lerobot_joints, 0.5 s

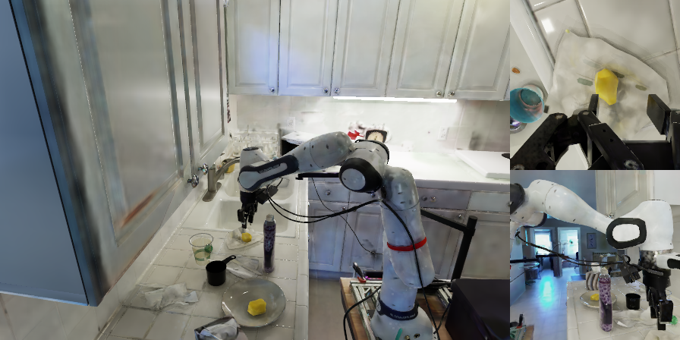R joints -6 15 -30 -106 12 121 -13, 530 -337 98, 4 0 -100, 47 88 2, 48. Camera 473 861 820, 2 -93 -37, -100 -2 0
{"j1.pos": -5.8, "j2.pos": 15.4, "j3.pos": -29.9, "j4.pos": -105.9, "j5.pos": 12.1, "j6.pos": 121.2, "j7.pos": -13.3, "grip.pos": 57}

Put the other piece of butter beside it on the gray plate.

{"j1.pos": -7.0, "j2.pos": 19.9, "j3.pos": -30.0, "j4.pos": -101.0, "j5.pos": 12.5, "j6.pos": 117.9, "j7.pos": -12.8, "grip.pos": 57}
